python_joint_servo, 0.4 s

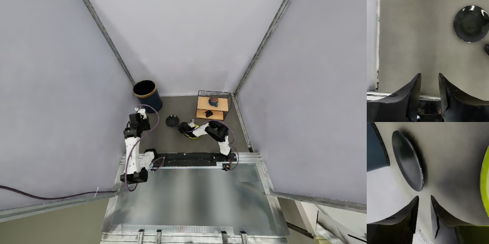R joints 57 114 55 20 21 101, 292 98 38, 68 41 -61, -48 -38 -79, 22. L joints 6 47 61 -60 1 1, 209 330 247, 70 7 -71, 9 -100 -1, 32. Camera -171 8 962, 49 4 -87, 0 -100 -4
right.servo_j([0.995, 1.998, 0.955, 0.351, 0.370, 1.764])
right.gripper.move(0.022)
left.servo_j([0.108, 0.815, 1.072, -1.043, 0.014, 0.025])
left.gripper.move(0.032)

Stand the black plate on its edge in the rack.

right.servo_j([1.008, 2.042, 0.981, 0.396, 0.402, 1.836])
left.gripper.move(0.031)
